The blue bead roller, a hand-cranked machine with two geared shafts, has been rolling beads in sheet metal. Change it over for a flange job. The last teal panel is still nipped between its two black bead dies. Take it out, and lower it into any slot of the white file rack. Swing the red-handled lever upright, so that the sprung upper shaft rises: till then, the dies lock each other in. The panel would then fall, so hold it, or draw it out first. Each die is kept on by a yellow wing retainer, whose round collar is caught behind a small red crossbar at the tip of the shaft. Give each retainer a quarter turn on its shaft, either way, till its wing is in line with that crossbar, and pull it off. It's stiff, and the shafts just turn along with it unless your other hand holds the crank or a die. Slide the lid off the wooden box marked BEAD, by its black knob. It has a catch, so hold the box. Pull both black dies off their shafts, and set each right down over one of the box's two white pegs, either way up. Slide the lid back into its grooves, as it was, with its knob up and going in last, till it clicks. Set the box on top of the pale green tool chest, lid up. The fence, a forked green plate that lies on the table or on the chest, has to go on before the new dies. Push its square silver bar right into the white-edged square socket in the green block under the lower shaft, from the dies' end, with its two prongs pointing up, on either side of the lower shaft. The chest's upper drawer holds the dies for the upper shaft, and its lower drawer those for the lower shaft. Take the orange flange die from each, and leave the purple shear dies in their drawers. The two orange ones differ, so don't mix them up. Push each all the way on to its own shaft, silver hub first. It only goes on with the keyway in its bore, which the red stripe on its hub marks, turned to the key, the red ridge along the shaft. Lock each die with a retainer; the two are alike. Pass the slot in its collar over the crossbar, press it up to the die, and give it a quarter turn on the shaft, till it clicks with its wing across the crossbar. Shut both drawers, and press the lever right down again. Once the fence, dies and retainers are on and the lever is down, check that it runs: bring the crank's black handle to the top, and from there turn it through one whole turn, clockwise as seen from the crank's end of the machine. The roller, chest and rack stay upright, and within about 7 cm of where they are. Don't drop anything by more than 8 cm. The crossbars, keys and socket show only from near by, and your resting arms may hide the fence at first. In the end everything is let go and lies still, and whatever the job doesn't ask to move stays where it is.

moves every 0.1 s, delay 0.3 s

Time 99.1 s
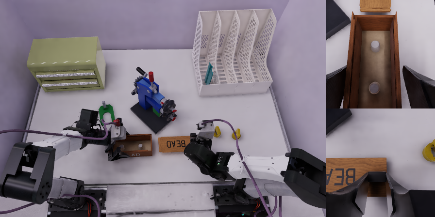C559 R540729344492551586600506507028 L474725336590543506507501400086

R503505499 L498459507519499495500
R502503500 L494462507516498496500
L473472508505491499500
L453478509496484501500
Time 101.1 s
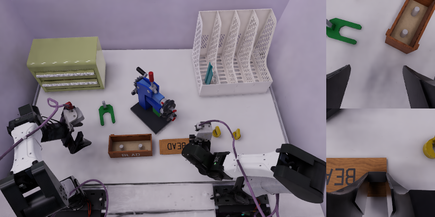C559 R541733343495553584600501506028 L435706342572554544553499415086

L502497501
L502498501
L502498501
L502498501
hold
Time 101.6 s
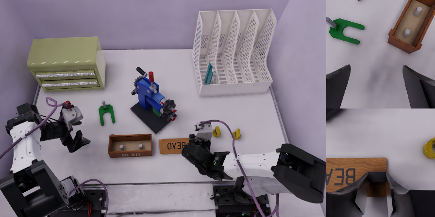C559 R541733343495553585600501506028 L434705342572554545553500415086

hold
hold
hold
L501502499
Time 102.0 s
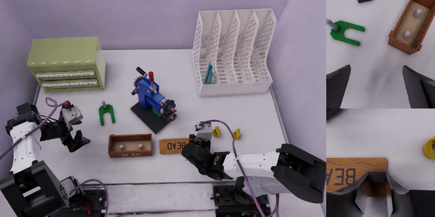C559 R541733343495553584600501506028 L434704343572553545553501415086

L500502499
L500502499
L500502499
L501502499
L501502499
L500502499
R500500500500500500514 L500502499
R500500500500500500514 L500502499
R500500500500500500513
hold
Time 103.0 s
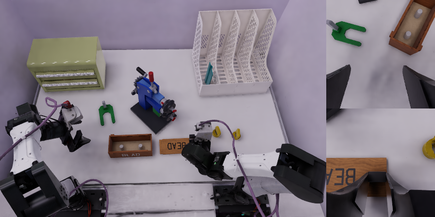C559 R541733343495553584600501506028 L434704343572552546553502415086

hold
hold
hold
R500500500500500500514
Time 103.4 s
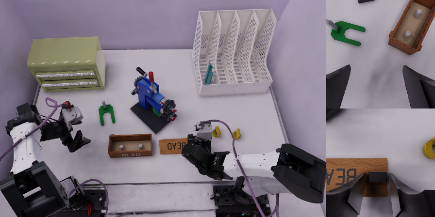C559 R541733343495553585600501506040 L434705343572552546553501415086

R500500500500500500514
R498493501502500503511
R496486502504500507500
R491472504507498512508
R486460507511496516508
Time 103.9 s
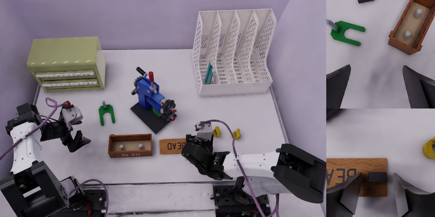C559 R541733343495553585600501506053 L434705343572552545553501415086

R482452509515487513527
R478449511518478508523
R473447511521468503516
R469443513524462500500
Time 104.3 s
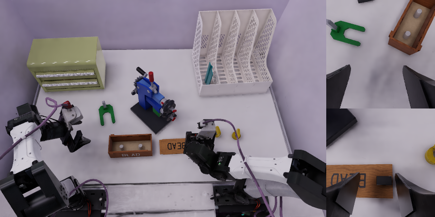C559 R538724345488546588599512507064 L434705343572552545553501415086

R463440512527458498500
R459439509529455497500
R456449508525460497500
R454454509522465499500
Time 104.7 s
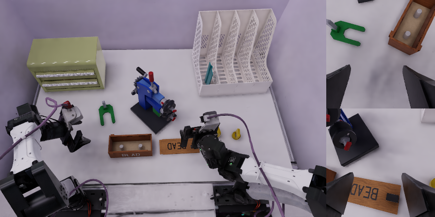C559 R533709350467528590594515530083 L434705343572552545553501415086

R457463508517474501500
R465472506513481502500
R477474502511487504500
R485475500510491505500
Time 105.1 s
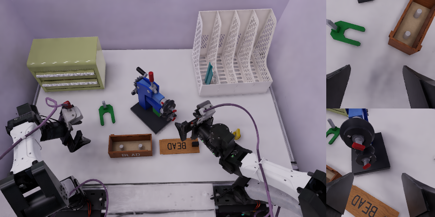C559 R525700356443517581582505557083 L434705343572552545553501415086

R490477499509493505500
R492480499508494504500
R493482499507495504500
R493483499506495504500
